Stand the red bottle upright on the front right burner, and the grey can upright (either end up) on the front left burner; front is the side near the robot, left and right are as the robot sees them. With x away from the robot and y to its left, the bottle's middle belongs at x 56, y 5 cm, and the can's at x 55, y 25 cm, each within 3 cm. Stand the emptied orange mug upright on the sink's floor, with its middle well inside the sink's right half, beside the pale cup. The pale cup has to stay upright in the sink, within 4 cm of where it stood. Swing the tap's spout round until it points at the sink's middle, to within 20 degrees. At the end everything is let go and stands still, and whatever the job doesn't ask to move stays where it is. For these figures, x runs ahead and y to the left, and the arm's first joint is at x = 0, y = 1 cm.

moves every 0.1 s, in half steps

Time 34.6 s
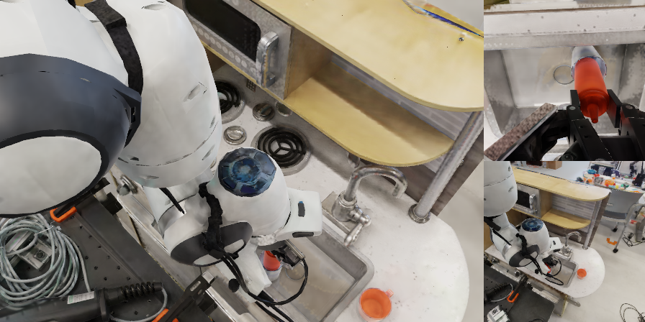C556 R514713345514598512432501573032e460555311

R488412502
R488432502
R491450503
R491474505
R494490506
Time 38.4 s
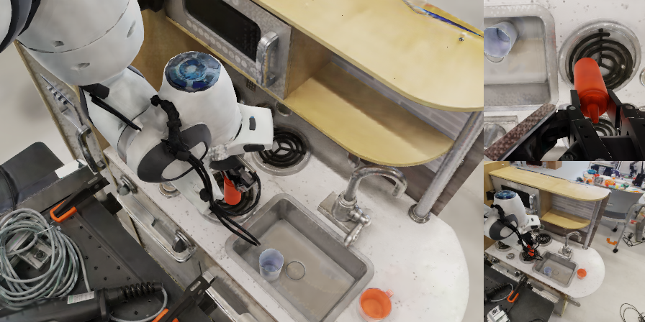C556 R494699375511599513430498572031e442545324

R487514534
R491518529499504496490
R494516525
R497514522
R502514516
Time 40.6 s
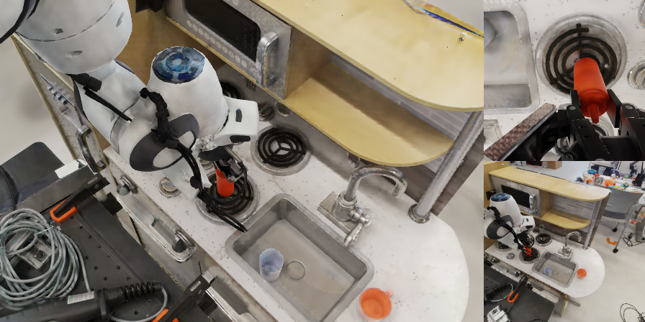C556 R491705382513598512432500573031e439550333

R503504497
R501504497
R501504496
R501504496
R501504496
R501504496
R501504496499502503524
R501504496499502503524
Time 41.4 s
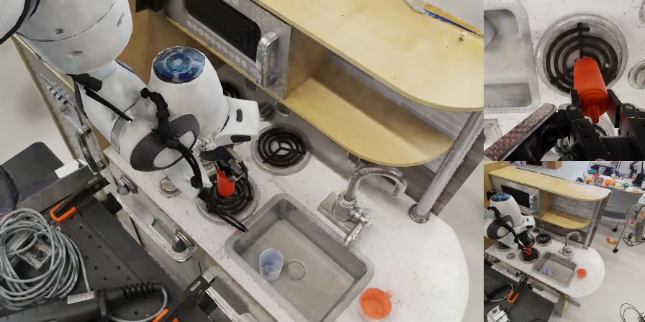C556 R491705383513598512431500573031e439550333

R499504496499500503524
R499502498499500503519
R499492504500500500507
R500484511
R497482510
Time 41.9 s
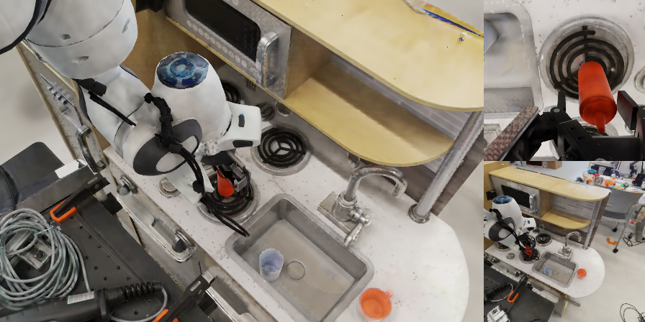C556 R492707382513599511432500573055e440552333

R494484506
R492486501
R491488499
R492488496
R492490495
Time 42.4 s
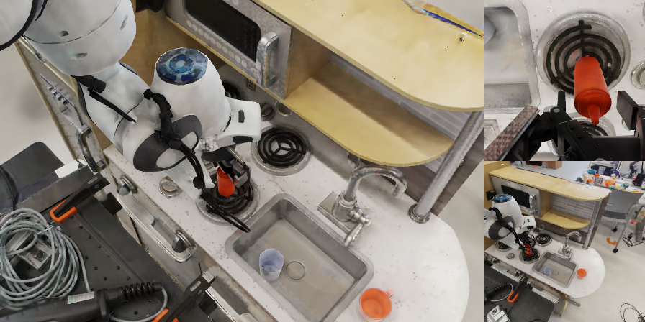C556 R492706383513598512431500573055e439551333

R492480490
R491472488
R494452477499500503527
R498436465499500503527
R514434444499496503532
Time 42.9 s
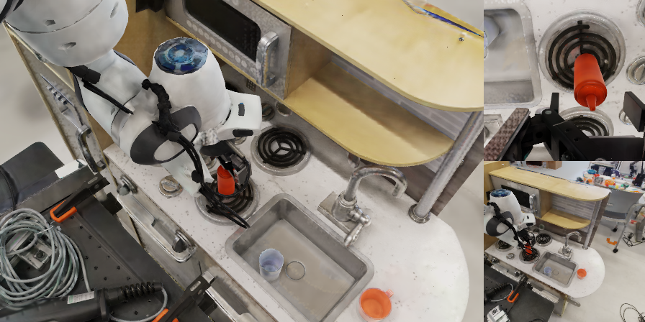C556 R492700382512599512432500573073e438547330

R530440425497492503520
R534456428496490501508
R544478427497488503500
R550494433497486503500
R557506433497484503500
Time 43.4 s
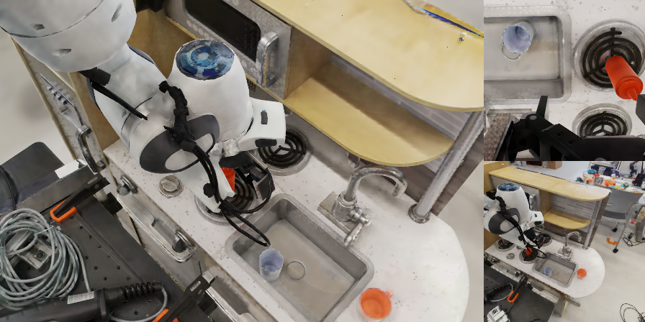C556 R500693369510599509429500571087e440540321

R566512436497484503500
R574516441497484503500
R581518447497484503500
R564516471499486503500
R567522474499486503500
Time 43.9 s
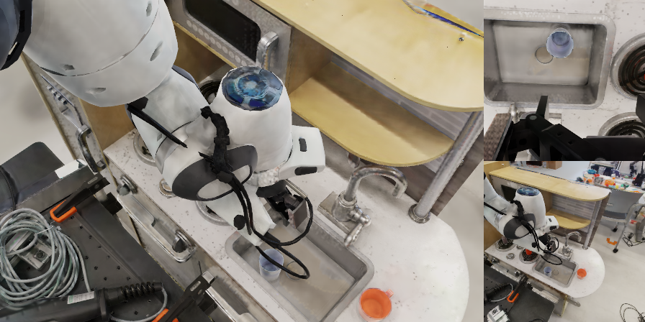C556 R511693355507599507425501566087e447540313

R571530472499484503500
R583538464497484503500
R571538472498488501500
R576542470498488501500
R578542468498486501500
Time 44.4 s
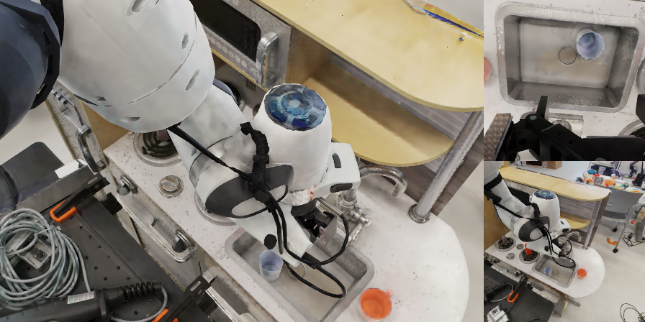C556 R520694348506600506422501562087e451542309

R584542463499484503500
R573538472499486503500
R578540468499488503500
R581542464499486503500
R588542460499484503500
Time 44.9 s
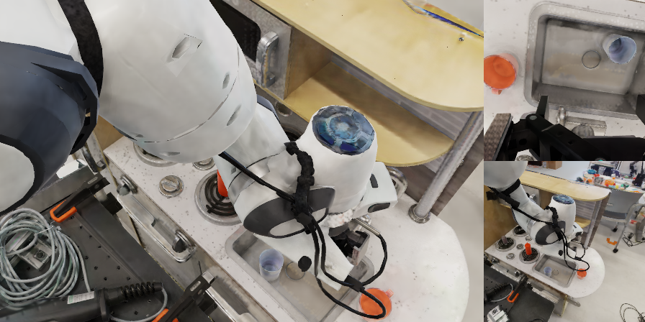C556 R530696340503600504418500558087e457546305

R575540471498488501500
R578542468498488501500
R581544464498486501500
R586544461498486501500
R575542467498488501500
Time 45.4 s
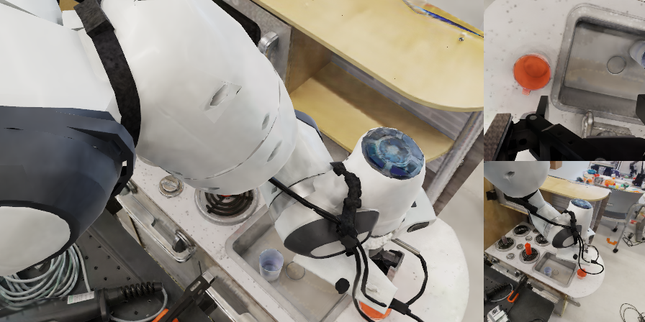C556 R543698331501600502415500552087e462552300

R571542468498488501500
R563542473498490501500
R558540479498490501500
R553538481500490500500
R547536483500492500500
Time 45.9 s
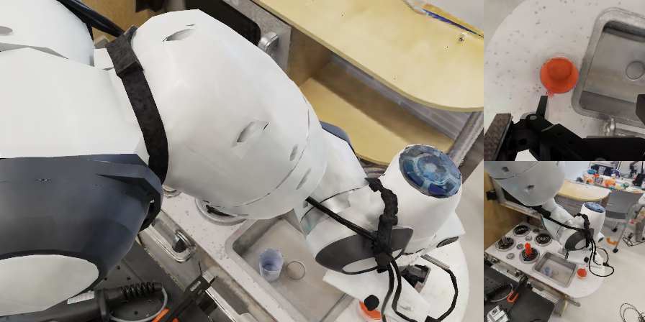C556 R550699326500600500413500549087e466557298

R541536485500492500500
R538536486500492500500
R536534489500492500500
R536534489500494500500
R536534489500494500500
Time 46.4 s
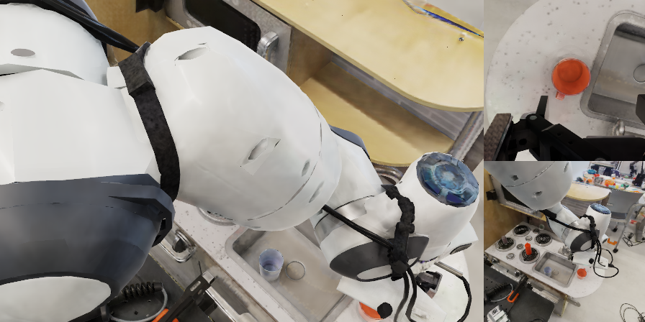C556 R554700323499600500412499548087e467559297

R533534490
R527534492
R522532496
R520532497
R518530498
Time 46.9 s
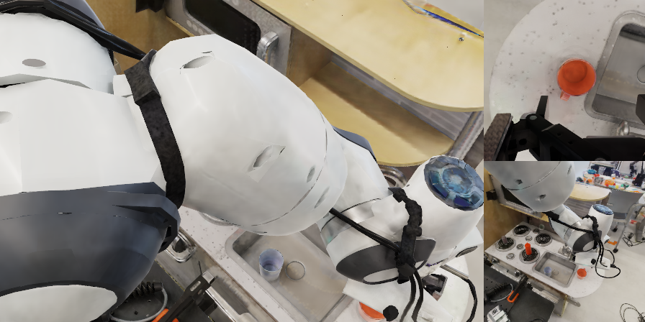C556 R555700323499600500412499547087e468561296

R518530498
R516528498
R515522499
R509514501
R505504502
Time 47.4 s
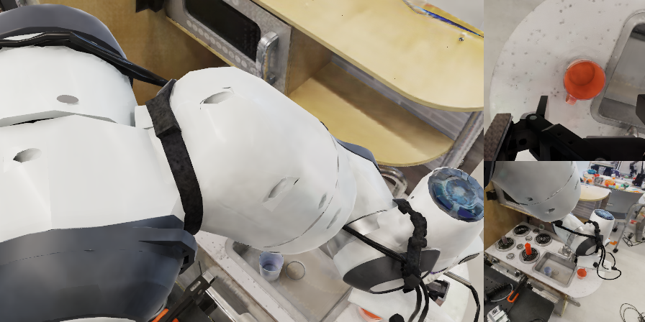C556 R557705322499600500411499546087e470565295

R501496504
R499492503
R496492501
R495494498
R495494498
R495494498
R495494498
R495494498
R495494498
R493504498
R493514498
R490536497
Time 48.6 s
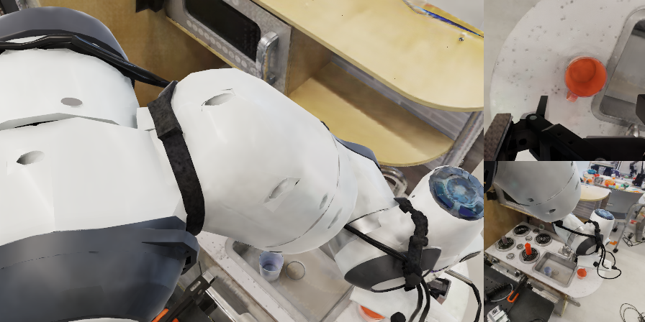C556 R558705323499600500411499545087e471566295

R490554497
R495554498
R499562498
R506560500
R511558500
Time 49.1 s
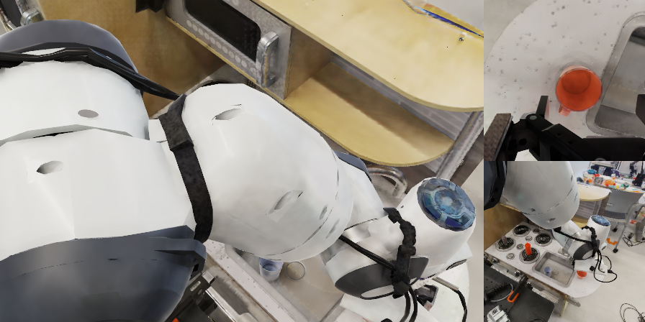C556 R555711322497600500411498545087e472568295

R515554501
R520544501
R522540501
R523538500
R522540501
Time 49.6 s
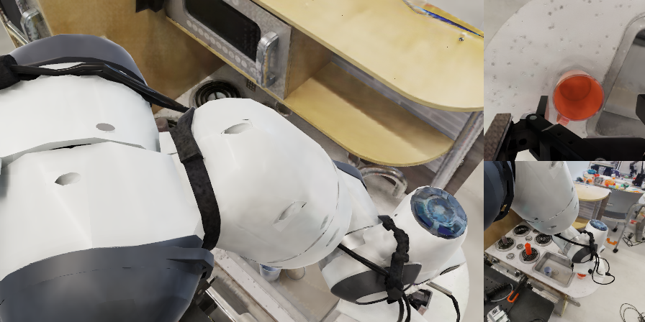C556 R554715322497600500411497545087e473572296

R522540501
R522538501
R521536499498500494500
R521532499498500494500
R521528499
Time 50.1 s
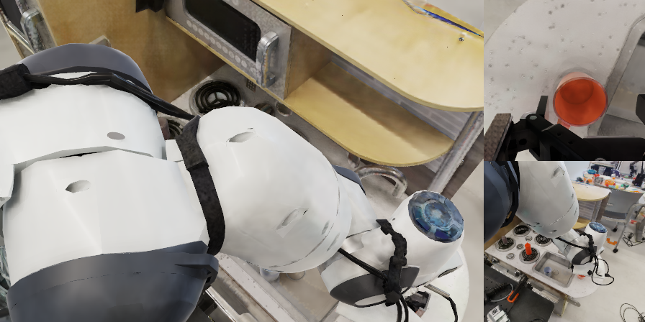C556 R554718322497600500411498545087e473574296

R519524500
R519522500
R519522500
R519522500
R517520500
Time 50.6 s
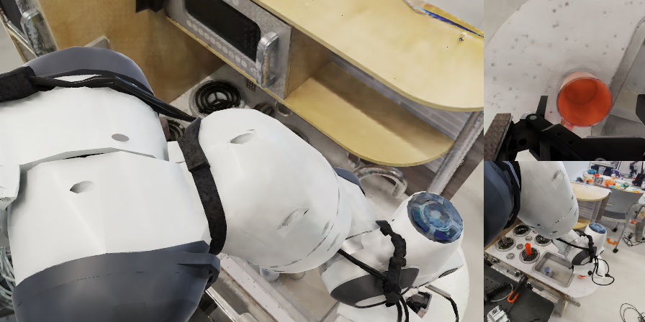C556 R556719322499600500411499545087e474575296

R511516500
R507510502
R504502501
hold
R500494500
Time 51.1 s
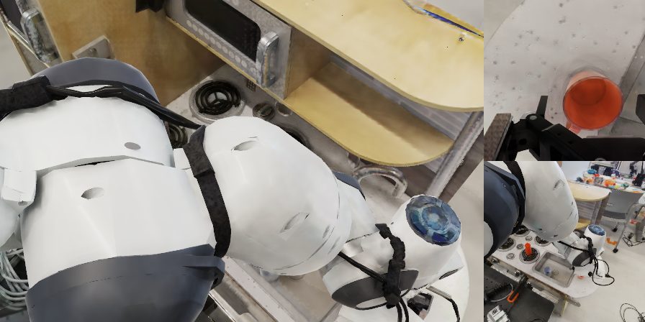C556 R557722322500600500410500545087e474578297

R496494499
R496496499
R493496498
R493496498
R493496498
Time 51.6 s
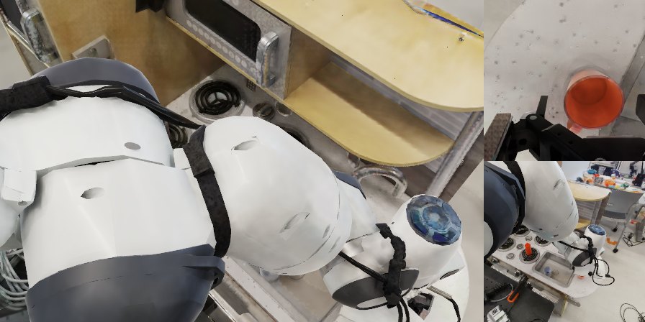C556 R558721322500600500411500545087e474578297

R493496498
R493496498
R493496498501500502460
R493496498501500502460
R493496498501500502460
R493496498501500502460
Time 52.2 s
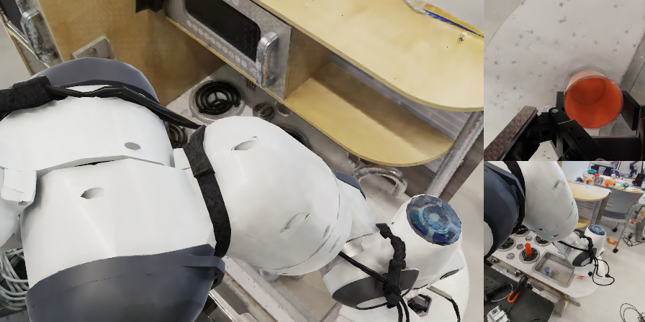C556 R558721322500600500411500545057e474578297

R493496498501500502460
R493496498501500502460
R496496499501500502460
R497496499500500500460
hold
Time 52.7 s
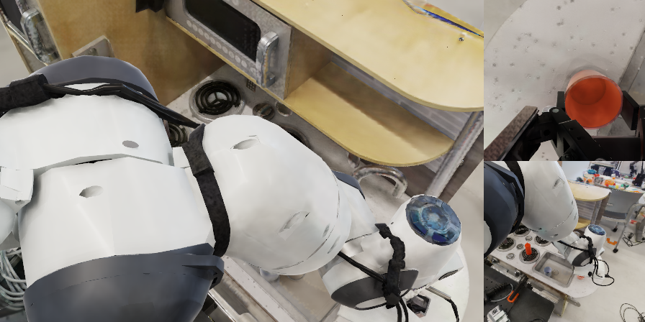C556 R557721322500600499411500545057e474577297

hold
hold
hold
R501494502
R501486502
R501472502
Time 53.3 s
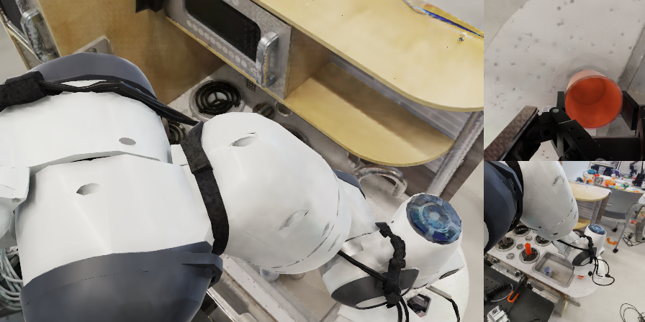C556 R557720322500600499411500545057e474576297

R501460502
R499458503
R496462501
R494476502
R494488502
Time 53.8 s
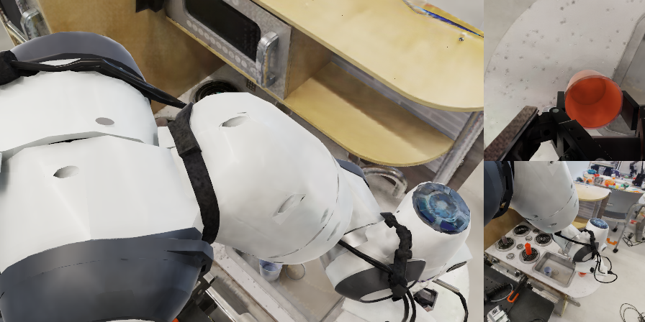C556 R557713322501600499411501545057e472571296

R496498501
R497502503
hold
hold
hold
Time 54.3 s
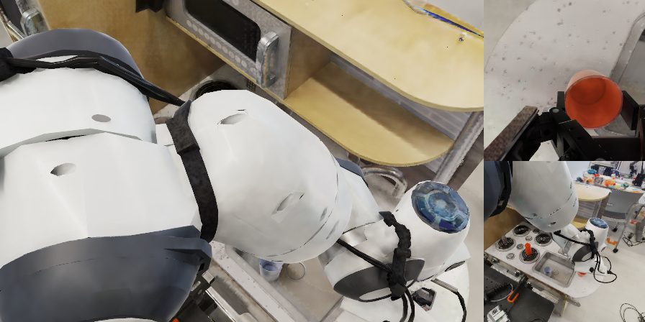C556 R556713322500600499411500545057e472571296

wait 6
R497502503500496500490
R492502507500492500490
R476502515500482500490
R459504521500472500490
R440504528500460500490
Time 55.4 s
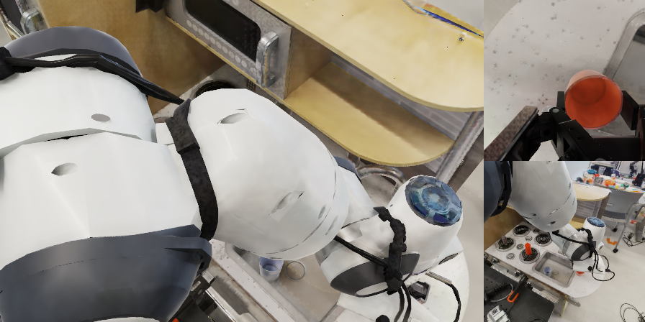C556 R555714324499600499409500541057e472571297

R429500534502452499490
R422496537501448497490
R419494536501446497490
R420500533501448497490
R424504530501452497490
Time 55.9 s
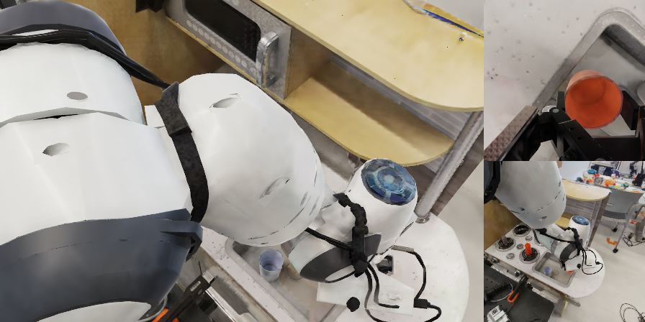C556 R541716333498600499401498511057e471567298

R437524525501462497490
R449542518501470496490
R467562510501480496490
R482576504501486496490
R496578499501490496490
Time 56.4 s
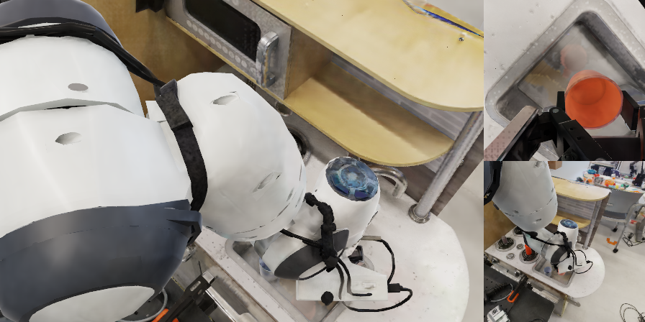C556 R531722337497600499400497498057e470568299

R507578495500492494490
R518570496500492494490
R523562498500492494490
R525554499500494494490
R525546499499494492490
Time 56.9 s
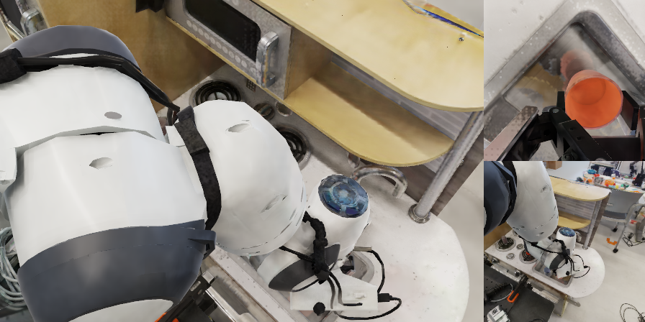C556 R530730336496600500400496497057e472574300

R523542500499494492490
R521540499499494492490
R521540499499494492490
R520538497500494494490
R520536497500494494490
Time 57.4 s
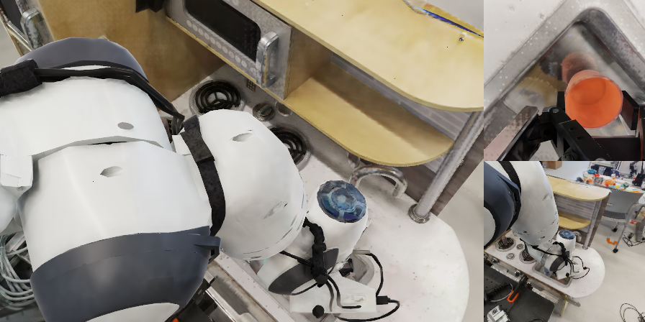C556 R530733336497600500400497497057e473577300

R520534497500494494490
R520530497500494494490
R518528496499492492490
R518524496499492492490
R518524496500492494490
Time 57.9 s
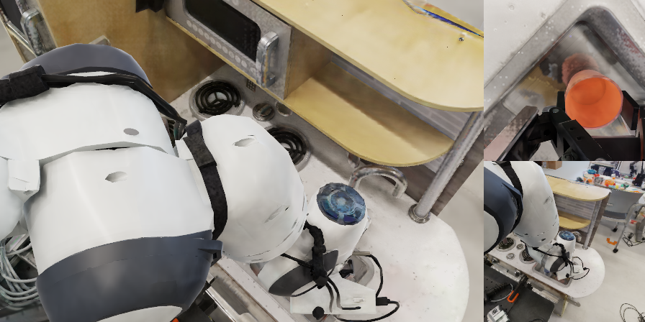C556 R530735337497600500400497497057e473579301

R518522496498494494490
R518522496498494494490
R514520497498494494490
R509516501
R505510502
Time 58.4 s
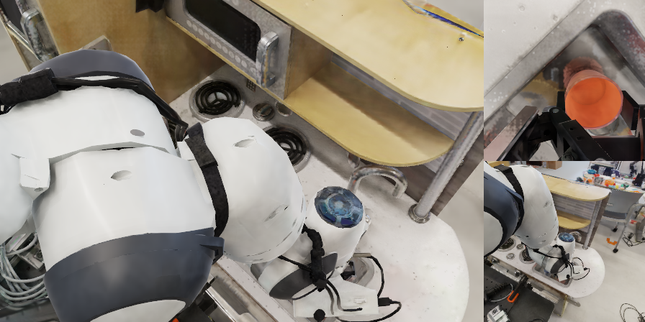C556 R532738336500600499400500494057e473581302

hold
hold
hold
hold
R497498497
R497498497
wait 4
R497498499501502502514
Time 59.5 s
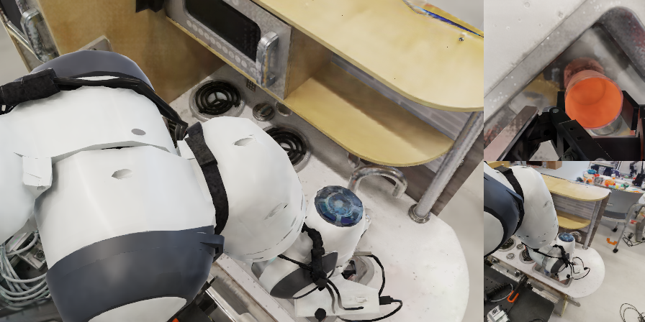C556 R533738336500600499400500494057e473582302

R497498499501502502512
R497498499501502502512
R497498499501500502509
R496498501
R494498502
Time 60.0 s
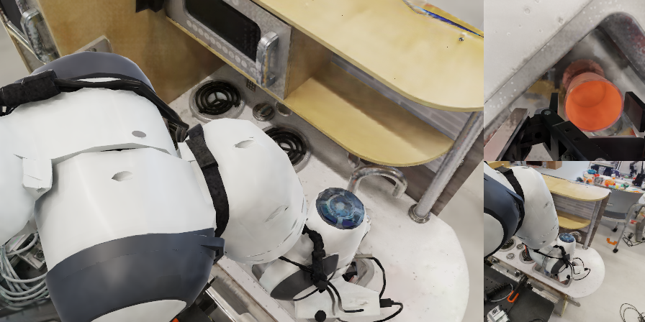C556 R533738335500600499400500494068e473582302

R495498504
R496498506
R496498506
R498498505
R497498503
R498490501
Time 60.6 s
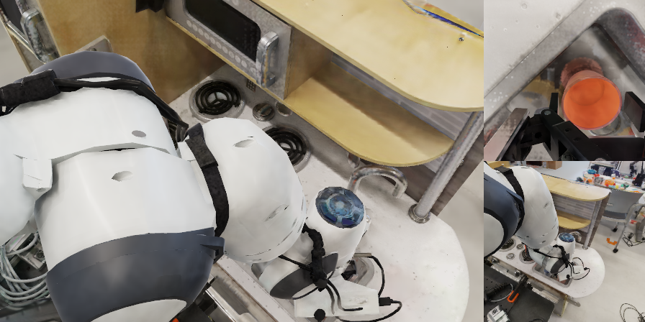C556 R532738336500600499400500494068e473581302

R500480500
R499452498
R499424498
R499396496
R493378492
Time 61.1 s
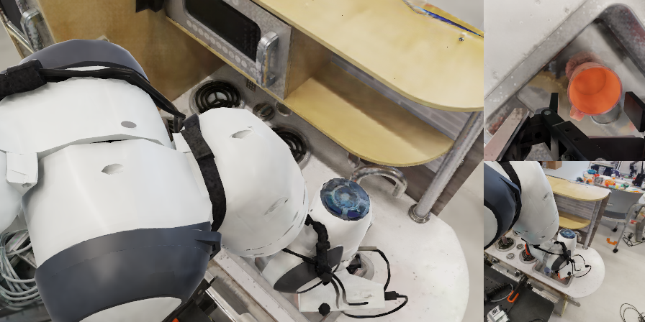C556 R534731337500600500400500494068e473577301

R488388490
R483408489
R481440488
R481466490
R484482491
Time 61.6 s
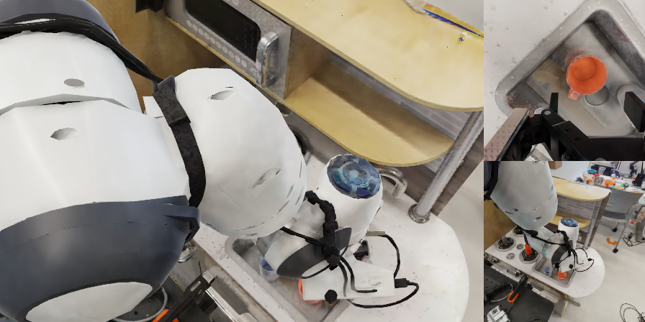C556 R534719337500600500400500494068e470566299

R487488492
R492488495
R496486495
R499486498
R499490498
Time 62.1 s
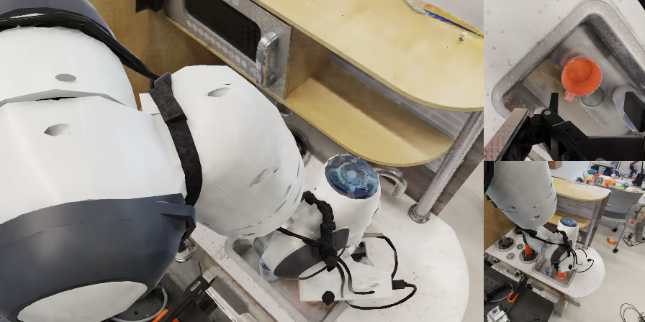C556 R532718336499600499400499494068e469565299

R500494500
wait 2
R501504502
R503504501
R503504501
R503504501
R503504501
R503504501
R503504501
R504504501e501504502
R511504494500504500500e503508501
